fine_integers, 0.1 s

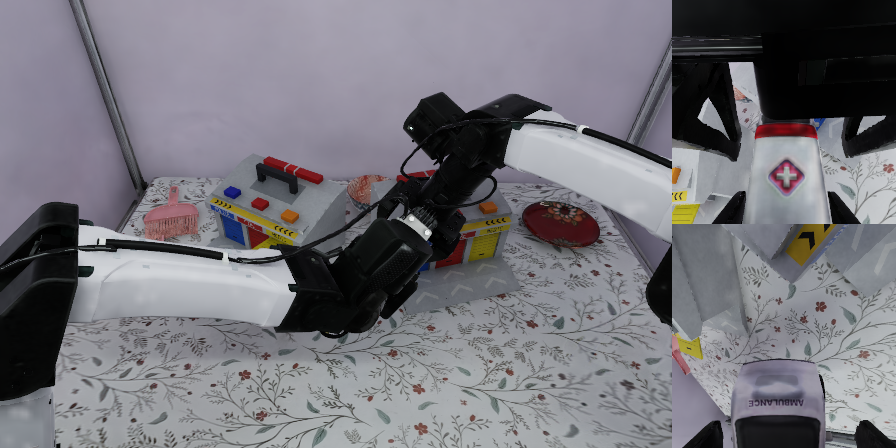R 348 -45 186, 9 45 -89, -47 -77 -43, 74. L 309 -17 187, 86 -25 -45, -47 -75 -47, 44. Camera -173 39 657, 77 2 -64, 2 -100 -1
34786,-4452,18595,-25802,6794,325,7445,30912,-1737,18727,-23398,10432,-15649,4436

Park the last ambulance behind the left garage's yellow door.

34431,-7420,22645,-26063,6541,158,7498,30912,-1737,18728,-23406,10423,-15652,0
